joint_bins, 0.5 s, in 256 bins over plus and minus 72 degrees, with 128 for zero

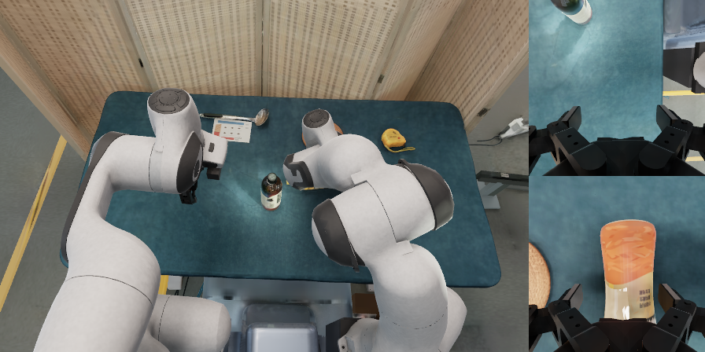R joints 51 28 -33 -128 1 147 61, 516 -132 55, 1 -25 -97, -100 -6 0, 85. L joints -1 -41 -1 -153 1 112 46, 329 245 321, -1 2 -100, -100 5 1, 85. Camera -45 59 1135, 45 2 -89, 6 -100 1

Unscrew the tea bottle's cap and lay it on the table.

107 114 145 123 163 124 87 255 116 139 128 130 127 137 146 255
